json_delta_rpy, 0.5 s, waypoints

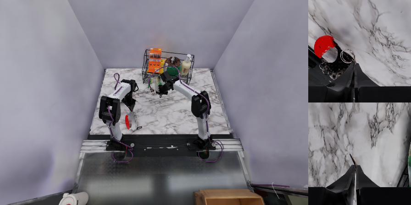R 408 -6 87, 14 52 -85, 97 11 22, 3. L 262 233 84, -19 20 -96, 77 -57 -27, 2. Camera -162 59 956, 49 -1 -87, -1 -100 1

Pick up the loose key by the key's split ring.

{"right": {"position": {"x": -22.2, "y": -46.8, "z": 41.2}, "rotation": {"roll": -4.1, "pitch": 5.6, "yaw": -13.2}, "grip": 0.00}, "left": {"position": {"x": -14.6, "y": -24.2, "z": 28.9}, "rotation": {"roll": 1.9, "pitch": -5.5, "yaw": -28.5}, "grip": 0.00}}
